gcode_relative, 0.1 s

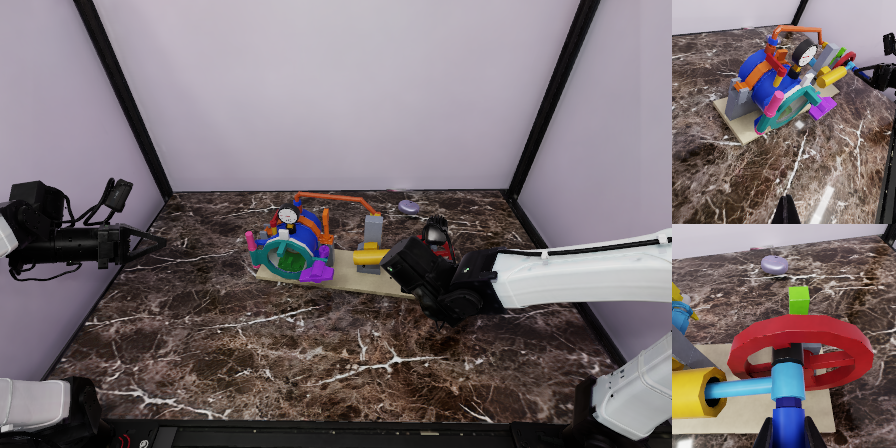R 288 -189 133, 85 -14 -50, -17 -99 -2, 17. L 264 322 221, 43 -82 -38, -72 -56 41, 0. Camera -173 -25 634, 76 3 -65, 2 -100 -2

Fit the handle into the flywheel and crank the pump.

T1 G91 G1 X-0.9 Y-2.2 Z-0.5 A-0.1 B0.3 C0.4 S0.0
